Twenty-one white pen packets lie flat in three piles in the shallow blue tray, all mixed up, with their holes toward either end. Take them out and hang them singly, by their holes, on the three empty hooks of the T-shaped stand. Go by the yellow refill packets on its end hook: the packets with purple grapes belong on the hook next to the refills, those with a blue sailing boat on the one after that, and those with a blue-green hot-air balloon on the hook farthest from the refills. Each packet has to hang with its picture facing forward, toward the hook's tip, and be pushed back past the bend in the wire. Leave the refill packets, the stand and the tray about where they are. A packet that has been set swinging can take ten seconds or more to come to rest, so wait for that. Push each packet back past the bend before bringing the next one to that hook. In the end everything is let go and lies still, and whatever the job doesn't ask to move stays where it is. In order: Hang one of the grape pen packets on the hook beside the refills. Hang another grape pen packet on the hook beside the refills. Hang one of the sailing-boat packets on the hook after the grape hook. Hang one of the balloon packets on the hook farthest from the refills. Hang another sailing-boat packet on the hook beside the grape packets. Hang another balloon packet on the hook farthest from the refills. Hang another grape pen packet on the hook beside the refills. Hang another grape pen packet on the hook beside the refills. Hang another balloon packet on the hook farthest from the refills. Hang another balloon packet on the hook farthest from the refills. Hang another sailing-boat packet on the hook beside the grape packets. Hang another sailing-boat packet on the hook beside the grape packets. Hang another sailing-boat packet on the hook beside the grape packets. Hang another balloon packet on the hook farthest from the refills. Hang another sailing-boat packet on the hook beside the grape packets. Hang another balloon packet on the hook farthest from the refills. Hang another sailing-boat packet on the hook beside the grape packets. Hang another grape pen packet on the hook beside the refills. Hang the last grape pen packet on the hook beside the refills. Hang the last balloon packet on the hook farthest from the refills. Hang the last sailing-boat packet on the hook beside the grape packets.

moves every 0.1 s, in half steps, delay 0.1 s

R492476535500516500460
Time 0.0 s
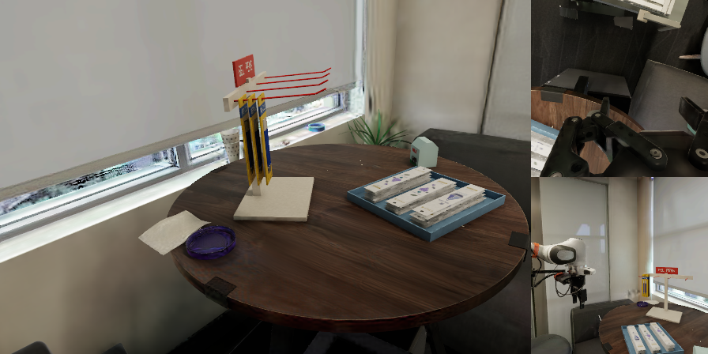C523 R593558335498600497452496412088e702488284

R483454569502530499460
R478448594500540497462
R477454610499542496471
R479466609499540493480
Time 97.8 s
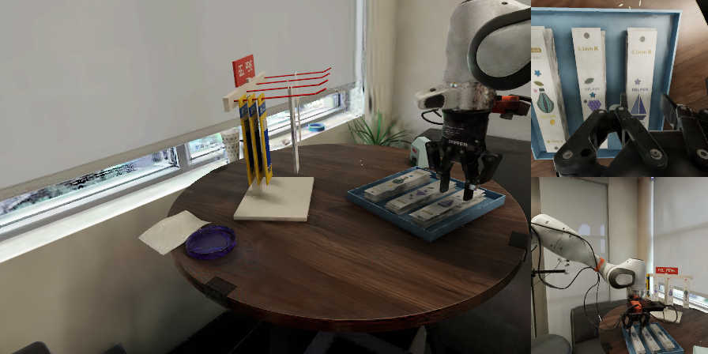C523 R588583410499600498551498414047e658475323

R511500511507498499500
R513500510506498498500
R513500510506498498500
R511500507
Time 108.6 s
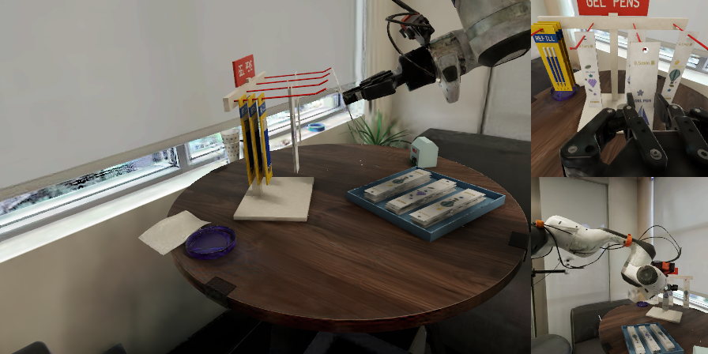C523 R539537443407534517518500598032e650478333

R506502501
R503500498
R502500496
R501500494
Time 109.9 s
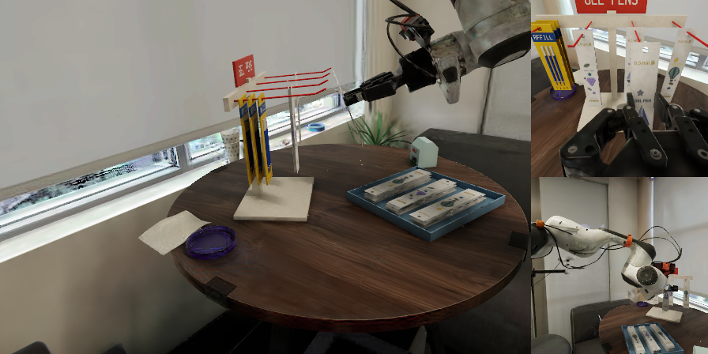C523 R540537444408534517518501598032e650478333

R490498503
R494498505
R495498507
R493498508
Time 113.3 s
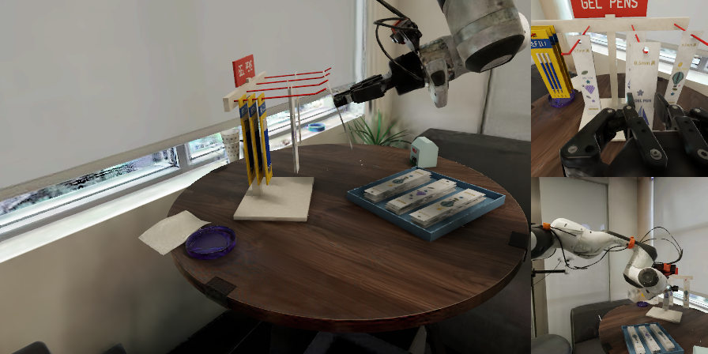C523 R534538445407530518520503598032e647480336

R436512512512496541490
R430508517514496543490
R432504521514496540490
R446500519513496533490
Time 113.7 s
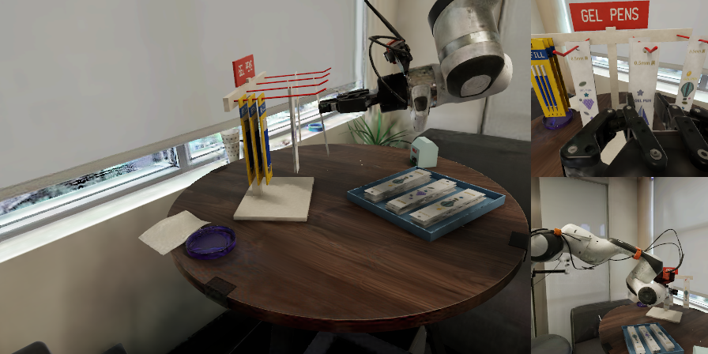C523 R525540445403512520520504598032e642483340

R455498518512496521490
R464498516509496511490
R468496515508498507490
R479496512508498504490
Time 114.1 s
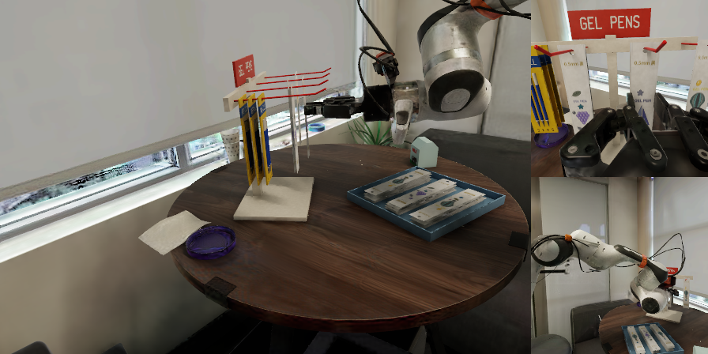C523 R518541447402502519519504598032e638486345

R483496511508498504490
R483498511507498502490
R482498509507500502490
R479498509507500502490
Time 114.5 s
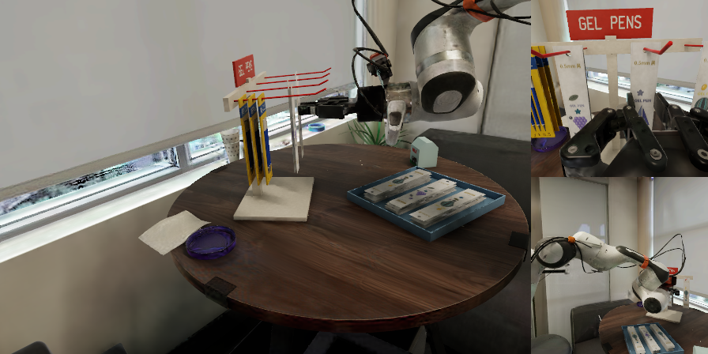C523 R515540448402501519519503598032e636488347

R479500509
R485500510
R489502509
R495502509
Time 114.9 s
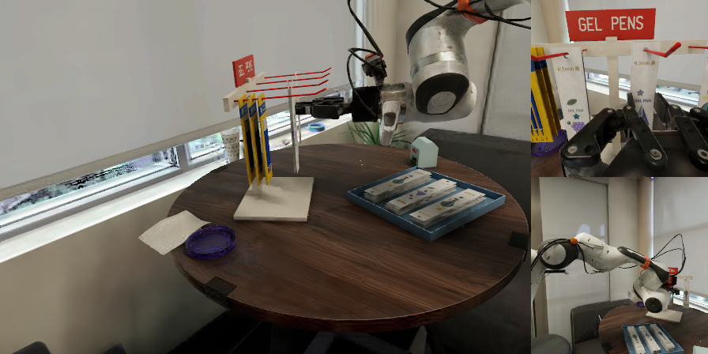C523 R512540448402500518518503598032e635489348

R498502507
R498500507
R499500506
R498500504
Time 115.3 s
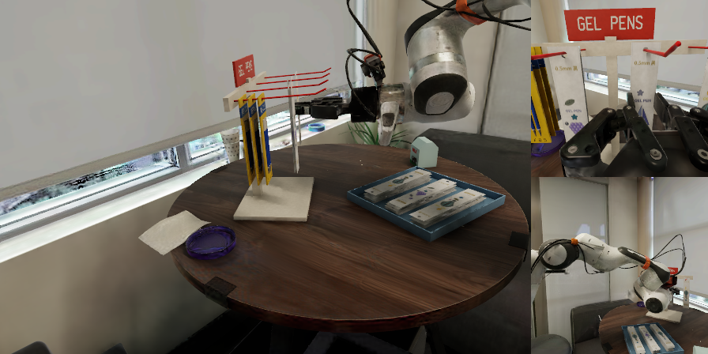C523 R512540449402500518518502598032e635489348

hold
hold
hold
hold
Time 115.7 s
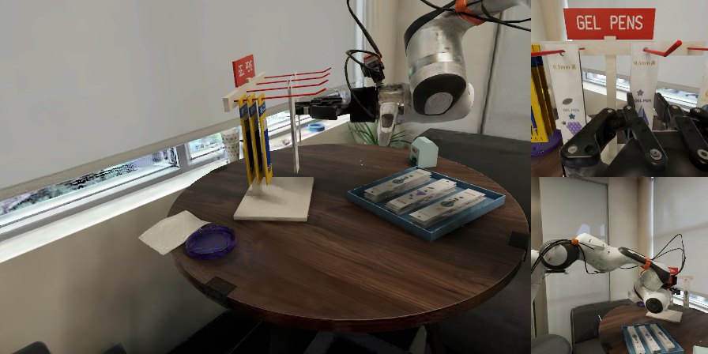C523 R512540449402499519519500598032e634489348

hold
R502500499498500501515
R503500500498500501515
R531500494500500500515
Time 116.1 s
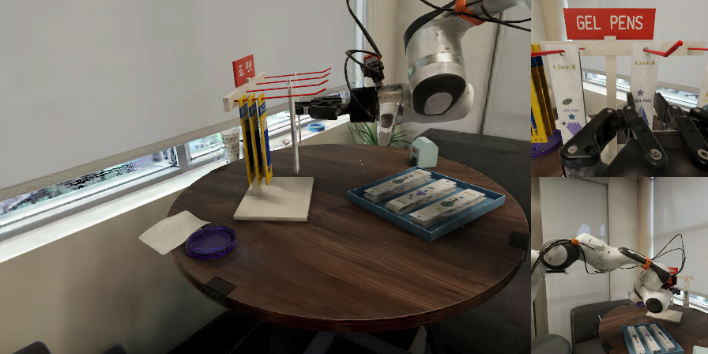C523 R512540449402499519519500598035e634489348

R560502488499500498509
R580506482502494483500
R594508474505486468500
R595510463506480457500
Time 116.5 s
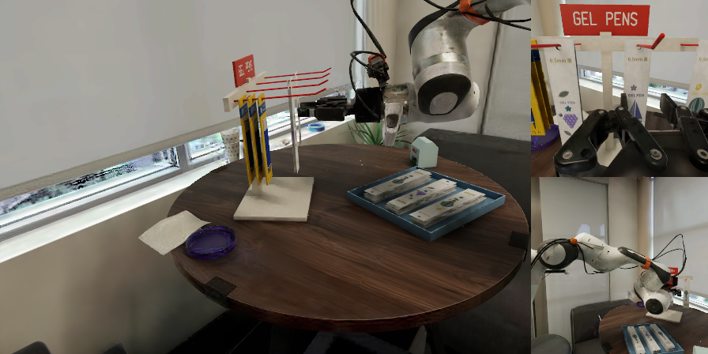C523 R516542450402503519519498598047e636488348

R595514458504480451500
R589524455503480446500
R586534455502480445500
R585542456502480445500
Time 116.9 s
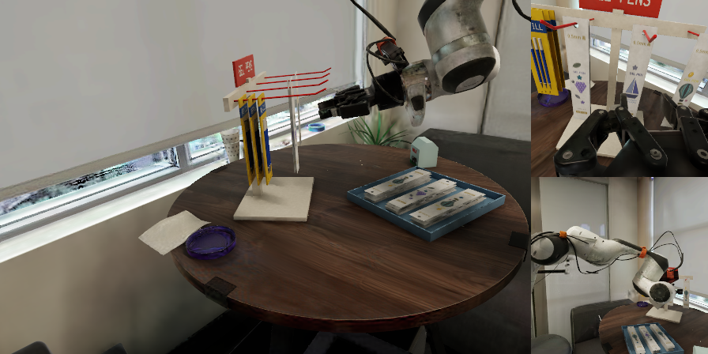C523 R527544448404526510508489599047e641484344

R583546457502482445500
R582550458504482443500
R579552458504482443500
R579552458504482443500
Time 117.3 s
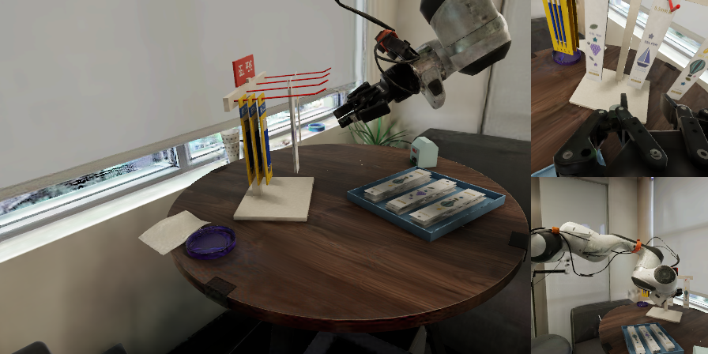C523 R537549445414550503494484599047e644482341

R578554456504482443500
R576556458502482445500
R578556456501482443500
R577558459501482443500
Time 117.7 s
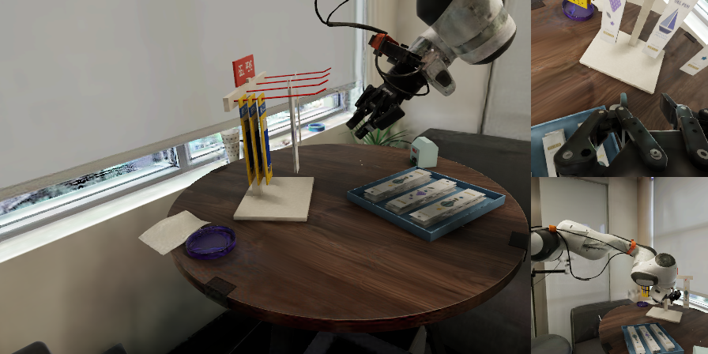C523 R545557443430572500481481596047e644482340

R579558461501482443500
R575558463501482443500
R574558467501482440500
R570560473501484440500
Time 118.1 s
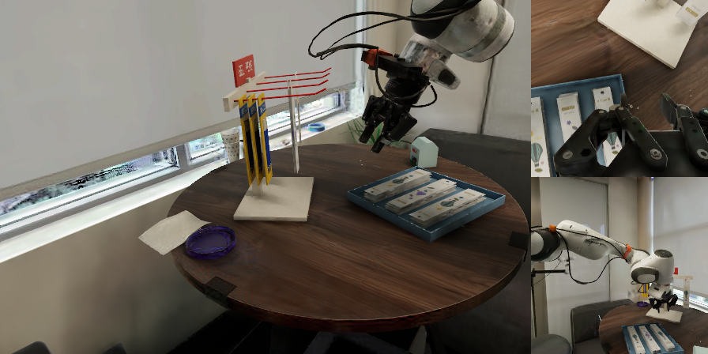C523 R553565439452588498467484593047e644481339

R565562479502486442500
R553548486500490454500
R547548491501492459500
R546544494501494459500
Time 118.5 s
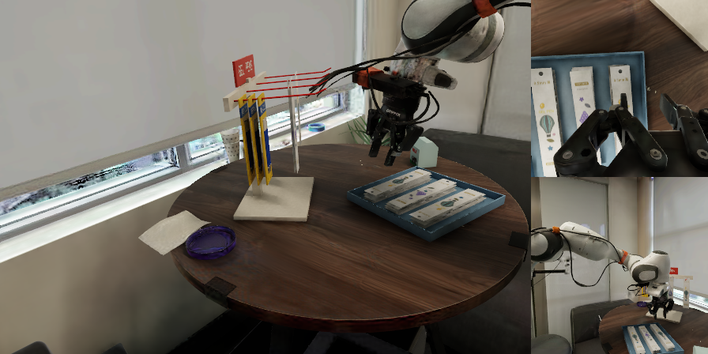C523 R558573436473596498456489589047e641482339

R548542496502494460500
R542534495500496464500
R539530497498498471500
R537524499499500476500
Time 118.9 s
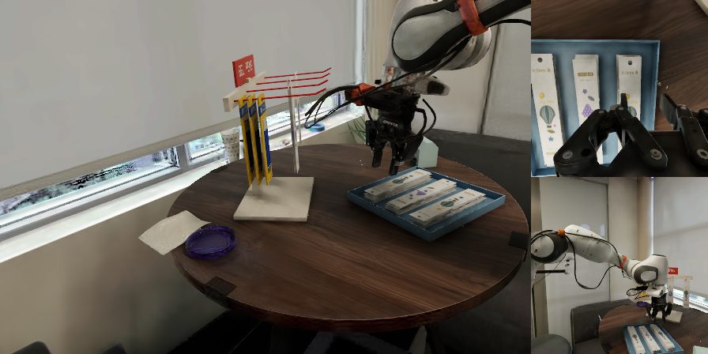C523 R560578435486599500450493586047e638484340

R537522501498500478500
R536522500498502478500
R534522498498502478500
R534520498498502481500
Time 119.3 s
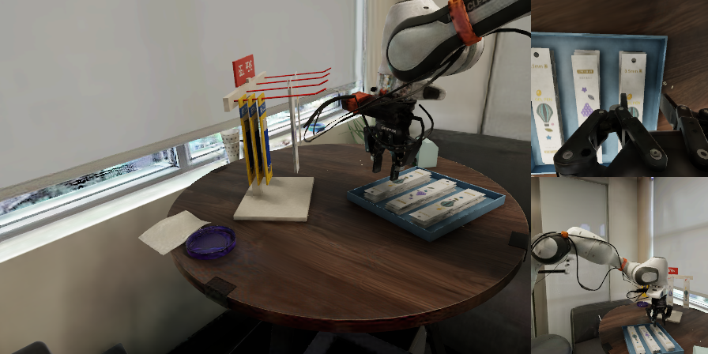C523 R561581435491600500448495585047e636485341

R533514497498502484500
R534508498499502486500
R533504500497504487500
R533502500497504487500
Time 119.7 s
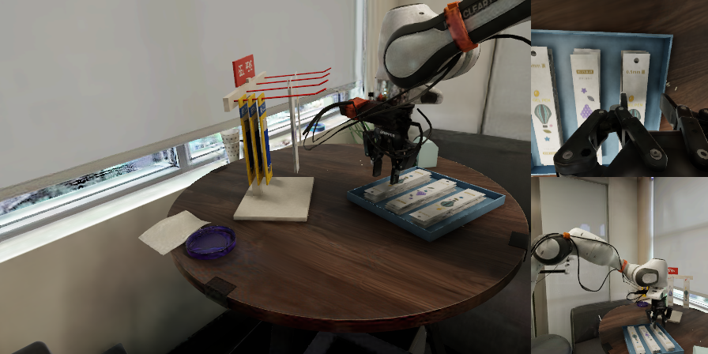C523 R561583435494600501448496585047e635485342

R532502498497504487500
R532502498497504487500
R526502497498504488500
R517502499499502493500
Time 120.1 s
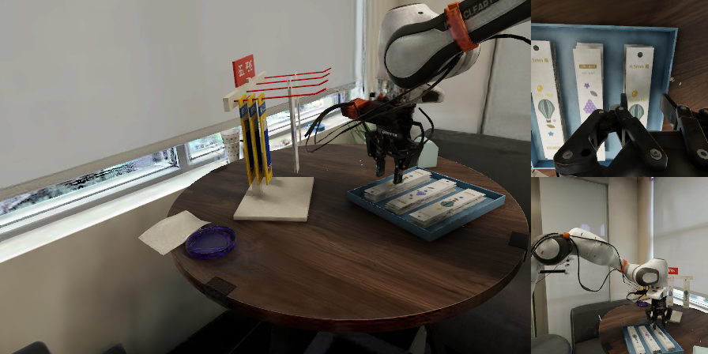C523 R564583435497600500448499586047e635485342

R507502499
hold
hold
hold
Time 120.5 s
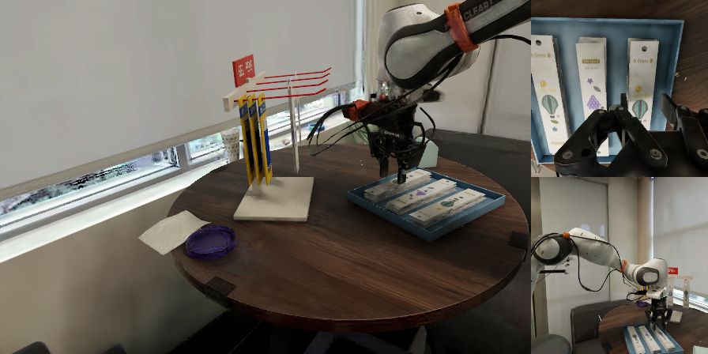C523 R565584435500600500449500586047e635486342

hold
R499504498
R499510498
R499516498
R499516498
R499512498
R499508498
R497504500
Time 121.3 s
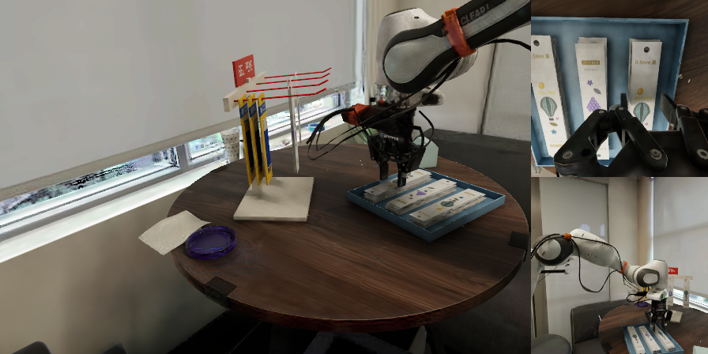C523 R565586435501600499449501586047e634486342

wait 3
R497504500
R497504500
R499504498
R500504497
